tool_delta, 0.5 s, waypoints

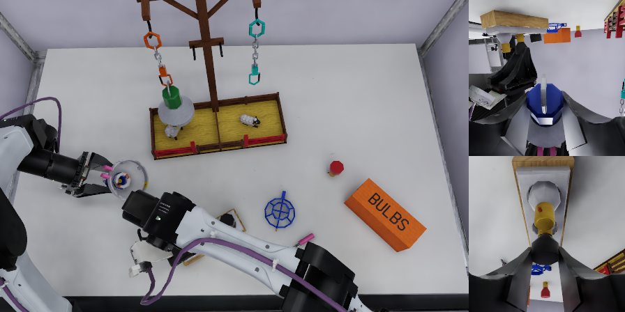R -80 810 141, 0 100 1, -48 -1 88, 32. L -270 772 246, 81 57 -13, 18 -4 98, 36. Camera 899, -2 93 37, 100 2 0

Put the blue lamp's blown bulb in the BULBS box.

R498499501501501499468 L500500500500500500464
